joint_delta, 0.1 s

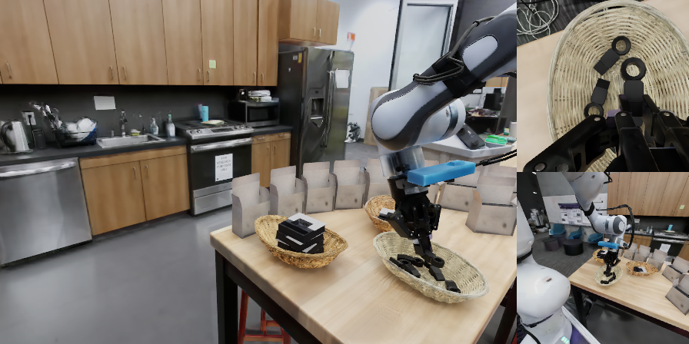R joints 11 -3 -17 -134 -5 108 6, 376 -57 81, -42 -2 -91, 14 99 -9, 17. Camera 77 516 423, 84 -45 -31, -47 -88 1

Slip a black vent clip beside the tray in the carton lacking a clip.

R478454499499438515567483
